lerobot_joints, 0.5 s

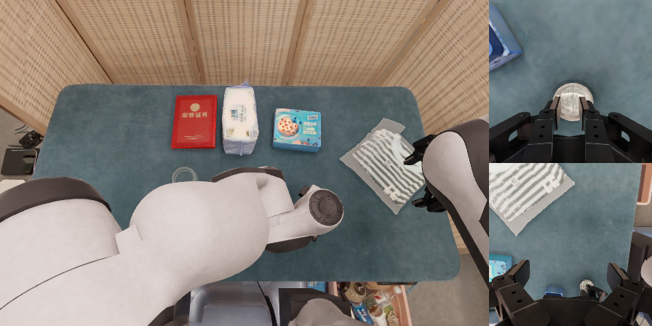R joints -9 -35 -14 -148 -7 113 29, 329 -396 312, -1 2 -100, -100 2 1, 85. L joints -35 21 -21 -136 20 154 -82, 267 -177 43, 2 1 -100, -58 -81 -2, 22. Camera 159 -19 856, 36 -1 -93, 1 -100 2
{"right_j1.pos": -8.6, "right_j2.pos": -35.3, "right_j3.pos": -14.2, "right_j4.pos": -148.3, "right_j5.pos": -7.5, "right_j6.pos": 113.0, "right_j7.pos": 29.0, "right_grip.pos": 100, "left_j1.pos": -35.0, "left_j2.pos": 20.6, "left_j3.pos": -21.0, "left_j4.pos": -136.1, "left_j5.pos": 19.8, "left_j6.pos": 154.4, "left_j7.pos": -82.4, "left_grip.pos": 26}

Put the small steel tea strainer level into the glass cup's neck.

{"right_j1.pos": -8.6, "right_j2.pos": -35.3, "right_j3.pos": -14.2, "right_j4.pos": -148.3, "right_j5.pos": -7.5, "right_j6.pos": 113.0, "right_j7.pos": 29.0, "right_grip.pos": 100, "left_j1.pos": -35.4, "left_j2.pos": 21.3, "left_j3.pos": -20.9, "left_j4.pos": -135.9, "left_j5.pos": 17.9, "left_j6.pos": 154.8, "left_j7.pos": -82.1, "left_grip.pos": 25}
